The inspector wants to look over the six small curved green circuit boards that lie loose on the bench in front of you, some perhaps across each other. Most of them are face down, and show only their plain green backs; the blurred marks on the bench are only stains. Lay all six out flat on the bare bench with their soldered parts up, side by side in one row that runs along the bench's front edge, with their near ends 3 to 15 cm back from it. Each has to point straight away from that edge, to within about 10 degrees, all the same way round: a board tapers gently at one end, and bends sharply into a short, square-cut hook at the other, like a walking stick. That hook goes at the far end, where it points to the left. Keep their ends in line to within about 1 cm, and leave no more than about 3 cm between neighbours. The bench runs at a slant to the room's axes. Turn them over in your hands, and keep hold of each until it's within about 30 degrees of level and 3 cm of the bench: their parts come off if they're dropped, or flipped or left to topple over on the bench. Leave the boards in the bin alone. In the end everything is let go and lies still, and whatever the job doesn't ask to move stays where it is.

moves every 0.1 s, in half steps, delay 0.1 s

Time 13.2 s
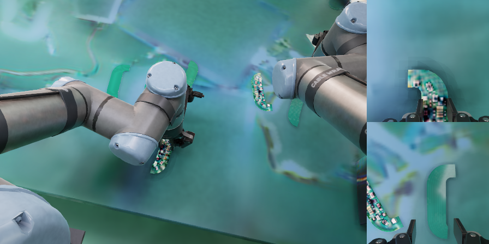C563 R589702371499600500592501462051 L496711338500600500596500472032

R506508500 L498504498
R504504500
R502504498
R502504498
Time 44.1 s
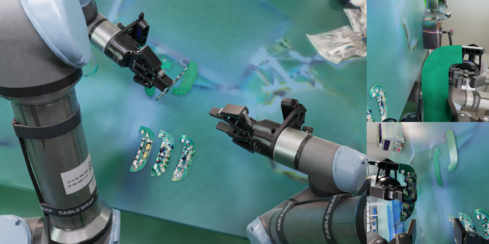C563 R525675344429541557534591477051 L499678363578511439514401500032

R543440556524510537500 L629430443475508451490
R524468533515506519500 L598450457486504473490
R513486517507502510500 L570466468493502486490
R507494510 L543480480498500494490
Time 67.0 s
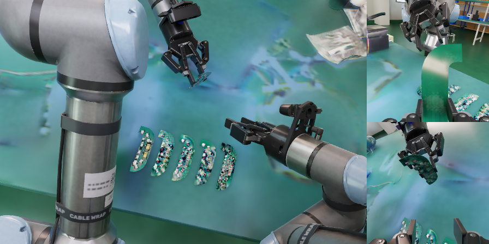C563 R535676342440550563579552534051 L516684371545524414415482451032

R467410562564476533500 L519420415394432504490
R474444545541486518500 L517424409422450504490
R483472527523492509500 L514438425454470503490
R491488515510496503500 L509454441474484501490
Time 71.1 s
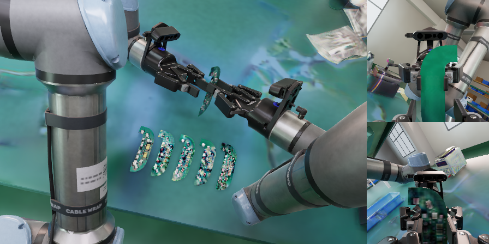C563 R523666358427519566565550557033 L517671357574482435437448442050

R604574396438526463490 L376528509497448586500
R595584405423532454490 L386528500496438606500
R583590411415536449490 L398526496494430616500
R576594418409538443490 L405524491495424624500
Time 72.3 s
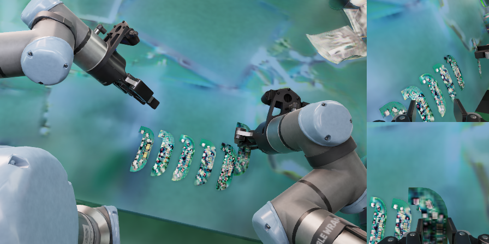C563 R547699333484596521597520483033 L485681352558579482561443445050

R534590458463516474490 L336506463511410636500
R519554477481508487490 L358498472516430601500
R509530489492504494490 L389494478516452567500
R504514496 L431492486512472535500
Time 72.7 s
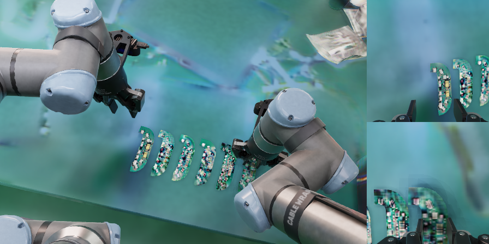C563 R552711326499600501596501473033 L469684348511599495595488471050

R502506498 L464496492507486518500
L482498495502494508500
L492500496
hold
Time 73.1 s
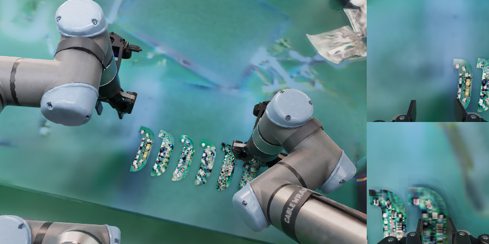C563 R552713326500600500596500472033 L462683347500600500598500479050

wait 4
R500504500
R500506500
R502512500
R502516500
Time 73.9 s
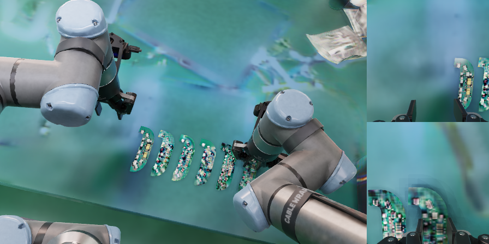C563 R553713326500600500596500472033 L462683346500600499598500480050

R502516500
R502512500
R500508500500498498514
R500504500500498498511
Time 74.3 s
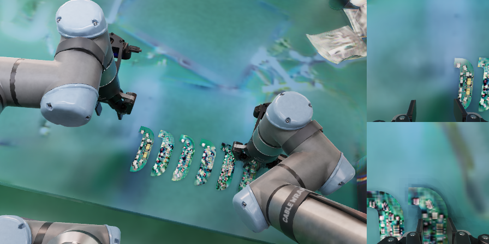C563 R553715326500600500596500472033 L462683346500600499598500480050

R500492500500498498512
R502482500500498500512
R514444497500498500507
R526406497
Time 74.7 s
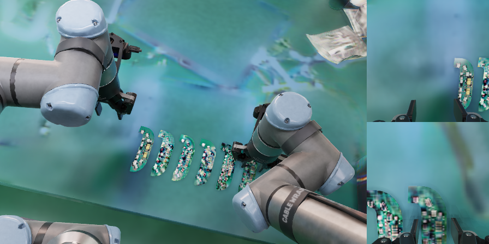C563 R553715326501600500596499473044 L462683346500600499598500480050

R550374491500502500507
R569354486500502500506
R575364484
R577378484
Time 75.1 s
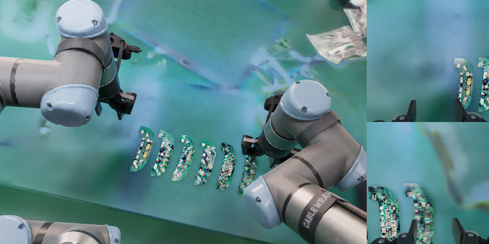C563 R558702325501600500596499473049 L462683346500600499598500480050

R561410487
R543436490
R528460494
R516478497
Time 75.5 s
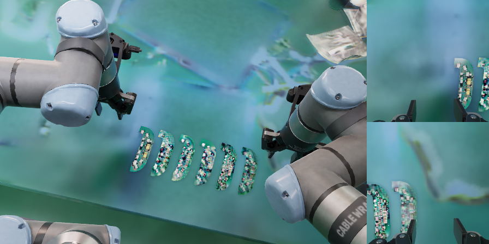C563 R566690323501600500596499472051 L462683346500600499598500480050

R508486500
R504492500
R502494500
R500496500
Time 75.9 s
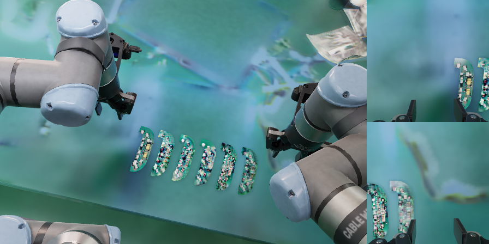C563 R567688323501600500596499472051 L462683346500600499598500480050

hold
hold
hold
hold
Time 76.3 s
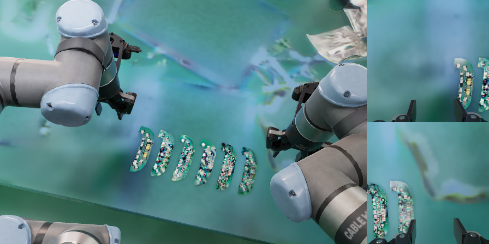C563 R567688323501600500596499472051 L462683346500600499598500480050

hold
hold
hold
hold
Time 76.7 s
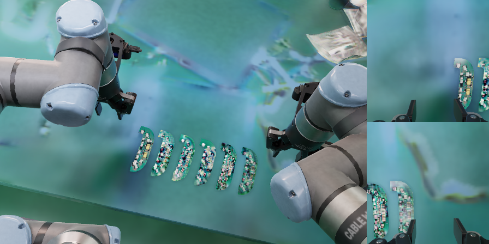C563 R567688323501600500596499472051 L462683346500600499598500480050

hold
hold
hold
hold
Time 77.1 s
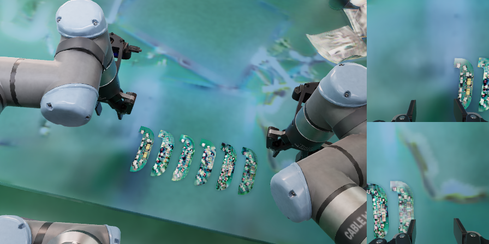C563 R567688323501600500596499472051 L462683346500600499598500480050

hold
hold
hold
hold
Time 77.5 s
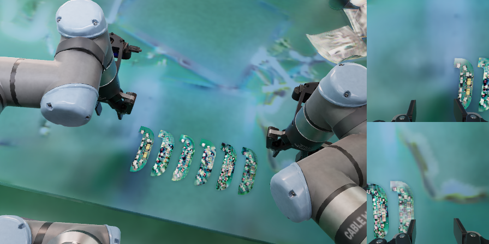C563 R567688323501600500596499472051 L462683346500600499598500480050

done
